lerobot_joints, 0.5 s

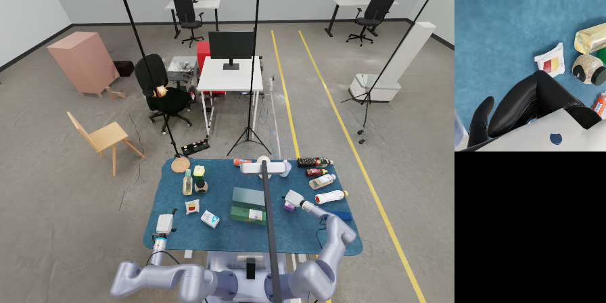R joints 46 -78 -8 -46 -107 57 2, 488 -321 66, 10 -7 -99, 55 84 0, 92, tips -24 76 135, -36 155 141, -32 79 89, -45 82 71, -59 81 57. L joints -6 -66 -1 -92 86 85 6, 321 418 167, 45 -29 -85, 88 -2 47, 100, tips -1 72 139, 12 159 143, 18 81 91, 33 83 75, 50 82 65. Camera -69 72 1285, 63 3 -77, 2 -100 -3
{"right_j1.pos": 46.4, "right_j2.pos": -78.0, "right_j3.pos": -8.1, "right_j4.pos": -46.5, "right_j5.pos": -107.3, "right_j6.pos": 56.8, "right_j7.pos": 2.5, "right_grip.pos": 92, "right_thumb_x.pos": -24.5, "right_thumb_y.pos": 75.7, "right_thumb_z.pos": 135.3, "right_index_x.pos": -35.6, "right_index_y.pos": 155.2, "right_index_z.pos": 140.7, "right_middle_x.pos": -32.4, "right_middle_y.pos": 79.4, "right_middle_z.pos": 89.4, "right_ring_x.pos": -45.0, "right_ring_y.pos": 81.8, "right_ring_z.pos": 71.0, "right_little_x.pos": -59.5, "right_little_y.pos": 81.1, "right_little_z.pos": 57.0, "left_j1.pos": -6.1, "left_j2.pos": -65.8, "left_j3.pos": -0.9, "left_j4.pos": -92.2, "left_j5.pos": 85.5, "left_j6.pos": 84.7, "left_j7.pos": 6.1, "left_grip.pos": 100, "left_thumb_x.pos": -1.4, "left_thumb_y.pos": 71.7, "left_thumb_z.pos": 139.4, "left_index_x.pos": 12.2, "left_index_y.pos": 159.4, "left_index_z.pos": 143.3, "left_middle_x.pos": 17.7, "left_middle_y.pos": 80.6, "left_middle_z.pos": 90.7, "left_ring_x.pos": 32.6, "left_ring_y.pos": 83.0, "left_ring_z.pos": 74.9, "left_little_x.pos": 49.6, "left_little_y.pos": 81.6, "left_little_z.pos": 64.9}

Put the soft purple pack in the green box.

{"right_j1.pos": 45.2, "right_j2.pos": -83.4, "right_j3.pos": -8.8, "right_j4.pos": -39.1, "right_j5.pos": -108.0, "right_j6.pos": 58.1, "right_j7.pos": 4.3, "right_grip.pos": 90, "right_thumb_x.pos": -24.5, "right_thumb_y.pos": 75.8, "right_thumb_z.pos": 135.2, "right_index_x.pos": -35.5, "right_index_y.pos": 155.7, "right_index_z.pos": 140.6, "right_middle_x.pos": -32.4, "right_middle_y.pos": 79.4, "right_middle_z.pos": 89.4, "right_ring_x.pos": -45.0, "right_ring_y.pos": 81.8, "right_ring_z.pos": 71.0, "right_little_x.pos": -59.5, "right_little_y.pos": 81.1, "right_little_z.pos": 57.0, "left_j1.pos": -6.1, "left_j2.pos": -65.8, "left_j3.pos": -0.9, "left_j4.pos": -92.2, "left_j5.pos": 85.5, "left_j6.pos": 84.7, "left_j7.pos": 6.1, "left_grip.pos": 100, "left_thumb_x.pos": -1.5, "left_thumb_y.pos": 71.7, "left_thumb_z.pos": 139.4, "left_index_x.pos": 12.2, "left_index_y.pos": 159.4, "left_index_z.pos": 143.3, "left_middle_x.pos": 17.7, "left_middle_y.pos": 80.6, "left_middle_z.pos": 90.7, "left_ring_x.pos": 32.6, "left_ring_y.pos": 83.0, "left_ring_z.pos": 74.9, "left_little_x.pos": 49.6, "left_little_y.pos": 81.6, "left_little_z.pos": 64.9}
